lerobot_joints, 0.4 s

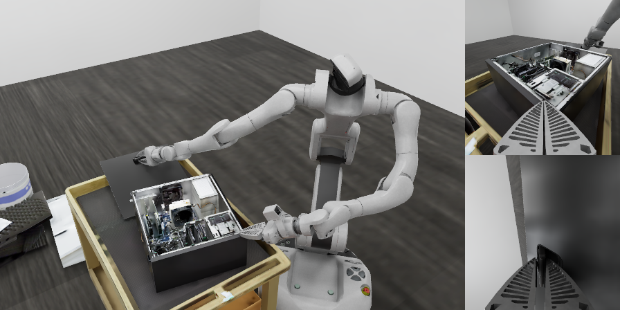R joints -15 -53 157 -40 21 2 5, -146 -993 86, -40 -78 -48, 40 33 -86, 16. L joints 10 8 61 -80 -15 25 -51, 394 -322 197, -17 -85 -50, -98 19 0, 0. Base. Head -53 44. Camera 1517 -111 1347, -81 -18 -56, -22 98 0
{"right_j1.pos": -15.0, "right_j2.pos": -53.3, "right_j3.pos": 157.3, "right_j4.pos": -40.2, "right_j5.pos": 21.1, "right_j6.pos": 1.8, "right_j7.pos": 4.9, "right_grip.pos": 13, "left_j1.pos": 10.4, "left_j2.pos": 8.5, "left_j3.pos": 60.7, "left_j4.pos": -80.1, "left_j5.pos": -14.9, "left_j6.pos": 24.6, "left_j7.pos": -51.3, "left_grip.pos": 0, "forward.pos": 0.0, "left.pos": 0.0, "turn_left.pos": 0.0, "pan.pos": -52.8, "tilt.pos": 44.3}

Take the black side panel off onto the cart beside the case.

{"right_j1.pos": -10.1, "right_j2.pos": -52.3, "right_j3.pos": 154.6, "right_j4.pos": -46.7, "right_j5.pos": 20.0, "right_j6.pos": -1.4, "right_j7.pos": 4.4, "right_grip.pos": 13, "left_j1.pos": 10.4, "left_j2.pos": 8.4, "left_j3.pos": 60.8, "left_j4.pos": -79.9, "left_j5.pos": -14.8, "left_j6.pos": 24.8, "left_j7.pos": -51.2, "left_grip.pos": 0, "forward.pos": -0.1, "left.pos": -0.1, "turn_left.pos": 0.0, "pan.pos": -52.8, "tilt.pos": 44.3}
